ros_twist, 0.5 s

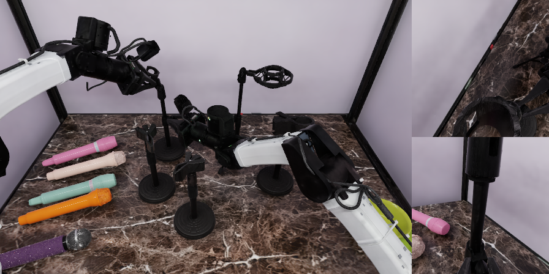R 516 99 142, 58 81 -2, 81 -58 12, 18. L 528 155 275, 59 -60 -54, -80 -50 -33, 36. Camera -171 -21 648, 77 2 -64, 2 -100 -1

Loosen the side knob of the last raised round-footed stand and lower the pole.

right_twist: {linear: {x: 0.001, y: 0.000, z: 0.000}, angular: {x: 0.00, y: 0.01, z: 0.01}}
right_gripper: {position: 0.000}
left_twist: {linear: {x: -0.005, y: 0.003, z: -0.090}, angular: {x: 0.01, y: 0.03, z: 0.00}}
left_gripper: {position: 0.000}
